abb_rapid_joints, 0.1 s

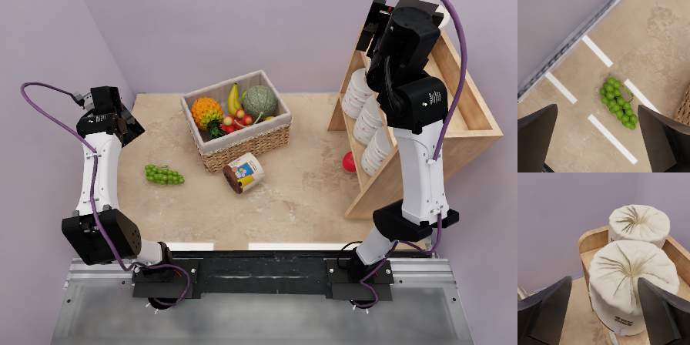R joints 25 96 144 -48 45 1, 383 -269 569, 93 -37 -1, -37 -93 -1, 70. L joints 13 82 83 -52 -22 -26, 333 431 246, 48 50 -72, 72 -69 0, 84. Camera -159 8 945, 48 0 -88, 0 -100 0
T_ROB_R: MoveAbsJ [24.7,95.6,143.8,-48.4,45.1,0.9], vmax, fine, tool0;
T_ROB_R: g_MoveTo 69.8;
T_ROB_L: MoveAbsJ [13.4,82.1,82.9,-51.9,-22.2,-25.6], vmax, fine, tool0;
T_ROB_L: g_MoveTo 83.5;

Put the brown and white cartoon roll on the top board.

T_ROB_R: MoveAbsJ [31.1,94.0,144.1,-44.8,48.2,-5.7], vmax, fine, tool0;
T_ROB_R: g_MoveTo 69.5;
T_ROB_L: g_MoveTo 84.4;
